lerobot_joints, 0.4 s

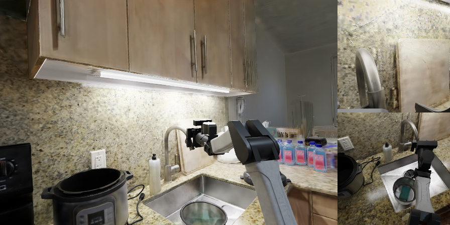R joints -36 114 90 33 -9 1, 521 -341 416, 88 -44 15, -45 -89 2, 74. Camera -46 402 576, 71 -71 1, -71 -71 -4
{"j1.pos": -35.8, "j2.pos": 114.3, "j3.pos": 89.9, "j4.pos": 33.0, "j5.pos": -9.1, "j6.pos": 0.5, "grip.pos": 100}

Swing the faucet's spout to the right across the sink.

{"j1.pos": -41.3, "j2.pos": 124.2, "j3.pos": 102.0, "j4.pos": 34.7, "j5.pos": -17.3, "j6.pos": 4.0, "grip.pos": 100}
